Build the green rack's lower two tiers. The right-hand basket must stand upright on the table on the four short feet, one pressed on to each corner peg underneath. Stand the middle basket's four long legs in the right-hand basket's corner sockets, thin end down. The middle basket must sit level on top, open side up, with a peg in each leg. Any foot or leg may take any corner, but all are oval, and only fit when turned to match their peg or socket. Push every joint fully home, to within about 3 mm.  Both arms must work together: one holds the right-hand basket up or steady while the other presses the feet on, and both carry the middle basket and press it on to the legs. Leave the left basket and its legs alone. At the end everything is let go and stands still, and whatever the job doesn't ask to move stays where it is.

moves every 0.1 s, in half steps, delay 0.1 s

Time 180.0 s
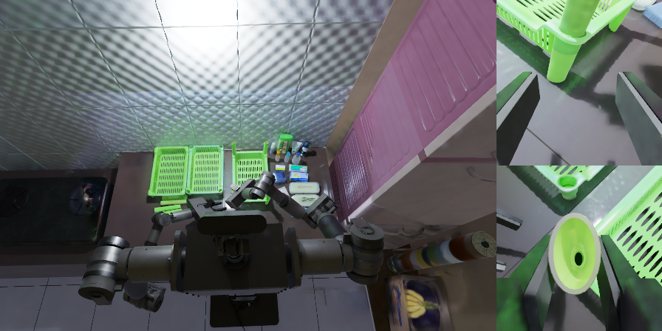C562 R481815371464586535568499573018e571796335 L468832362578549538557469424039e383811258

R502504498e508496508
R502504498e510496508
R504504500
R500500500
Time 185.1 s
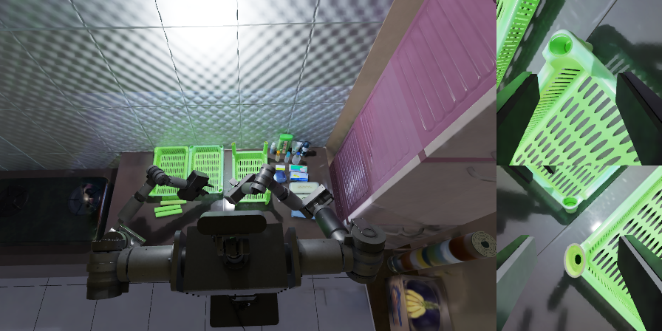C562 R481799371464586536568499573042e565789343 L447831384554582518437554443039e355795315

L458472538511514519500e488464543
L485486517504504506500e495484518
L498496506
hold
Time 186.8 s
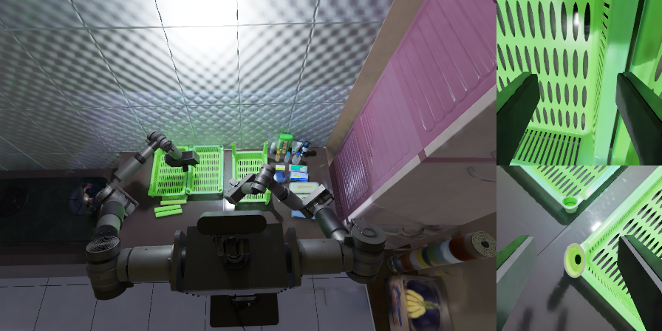C562 R481799371464586536568499573042e565789343 L420834417517597515402518495039e354764347

hold
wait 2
R496502504498502500500e498498502
R485506519496508504500e494496502
R472514539494516508500e490494503
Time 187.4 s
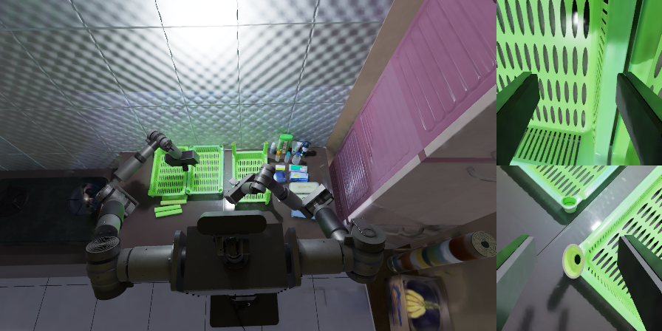C562 R481800372464586535570500572042e565788343 L420834417517597515402518495039e354764348

R461524556492524510500e484490505
R456532570490530509500e478486507
R454540580488536509500e474484507
R458552588487538511500e472484507
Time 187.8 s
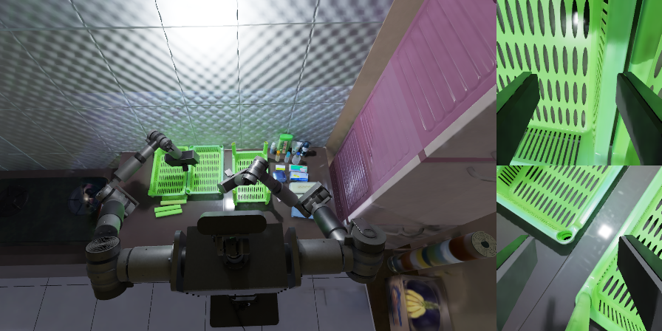C562 R472806386465586537583510556042e562786344 L420834417517597515402518495039e354764348

R465560590489538511500e474484505
R474562589492538510500e474482505
R482564583494538508500e472482507
R490564576496534506500e474482505
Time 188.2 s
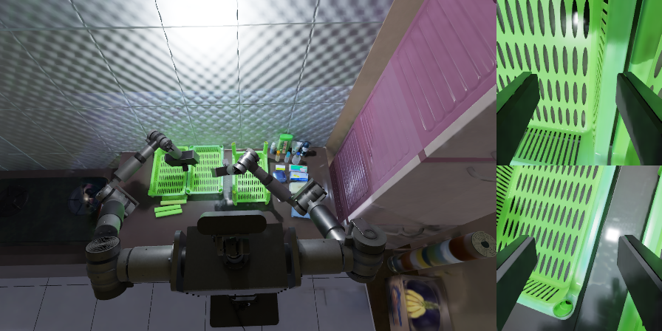C562 R465818405469586541594521528042e557783345 L420834417517597515402518495039e354764348

R497558566496528504500e476484503
R501548552498524504500e480486503
R502536538500518504500e488490501
R503522522500510502500e492494502
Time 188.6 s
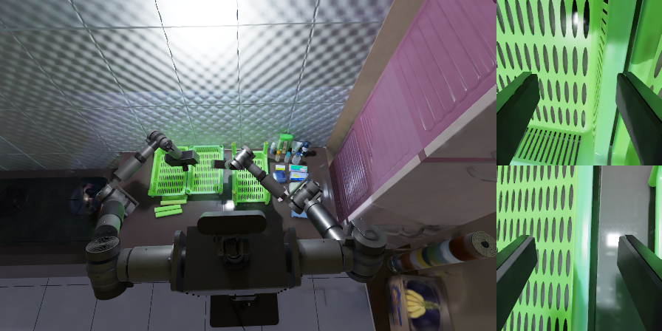C562 R464830419474585545596526507042e553781346 L420834417517597515402518495039e354764348

R502508506e496496500
hold
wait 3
R496510496500500500495
R492522494500500500495
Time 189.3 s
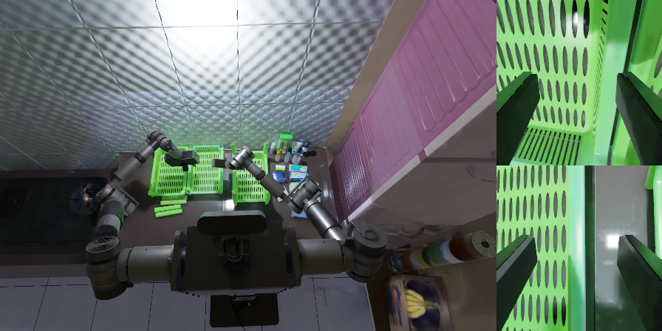C562 R465832421475585546596526504041e552780346 L420834417517597515402518495039e354764348

R491526490
R491526488
R493522490
R494524494
